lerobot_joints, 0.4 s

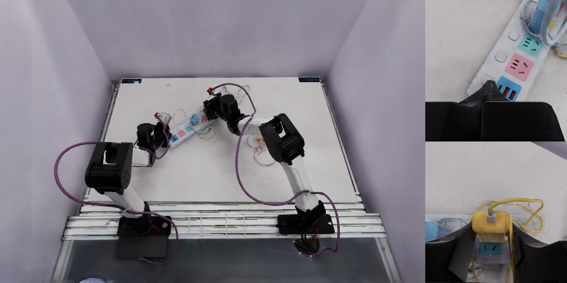R joints 33 136 89 30 -5 -1, 530 62 73, 75 60 -29, 62 -78 -1, 42. L joints -3 97 30 41 17 9, 396 239 49, 84 -34 -43, -38 -93 0, 0. Camera -182 25 946, 51 2 -86, -1 -100 -2
{"right_j1.pos": 33.3, "right_j2.pos": 135.6, "right_j3.pos": 88.8, "right_j4.pos": 30.1, "right_j5.pos": -5.0, "right_j6.pos": -0.6, "right_grip.pos": 51, "left_j1.pos": -2.6, "left_j2.pos": 97.1, "left_j3.pos": 29.6, "left_j4.pos": 40.7, "left_j5.pos": 17.1, "left_j6.pos": 8.8, "left_grip.pos": 0}

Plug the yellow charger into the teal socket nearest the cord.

{"right_j1.pos": 33.6, "right_j2.pos": 135.7, "right_j3.pos": 88.2, "right_j4.pos": 30.2, "right_j5.pos": -4.7, "right_j6.pos": -0.7, "right_grip.pos": 0, "left_j1.pos": -2.9, "left_j2.pos": 98.0, "left_j3.pos": 28.6, "left_j4.pos": 36.9, "left_j5.pos": 16.3, "left_j6.pos": 8.6, "left_grip.pos": 0}
